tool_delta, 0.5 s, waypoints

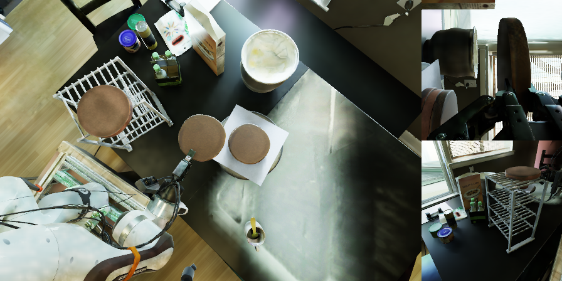R -90 671 30, 49 -1 87, -2 -100 -1, 17. Camera 968, -4 99 11, 100 4 0

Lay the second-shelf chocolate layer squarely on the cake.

R387453570507468502501
